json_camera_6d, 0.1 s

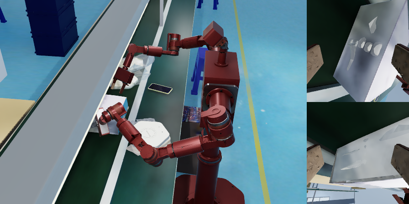R -237 -81 2238, -38 92 11, 76 38 -53, 74. L -302 130 1915, -27 21 94, -27 -95 13, 74. Camera 1300, 0 -83 -56
{"right": {"position": [-0.237, -0.081, 2.238], "rotation": [0.534, 0.118, 0.837, 0.755, 0.379, -0.535], "gripper": 0.074}, "left": {"position": [-0.302, 0.130, 1.915], "rotation": [-0.922, 0.218, -0.319, -0.272, -0.953, 0.134], "gripper": 0.074}}

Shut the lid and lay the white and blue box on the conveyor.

{"right": {"position": [-0.235, -0.084, 2.239], "rotation": [0.535, 0.120, 0.836, 0.753, 0.380, -0.537], "gripper": 0.074}, "left": {"position": [-0.301, 0.130, 1.912], "rotation": [-0.922, 0.219, -0.320, -0.273, -0.953, 0.135], "gripper": 0.074}}
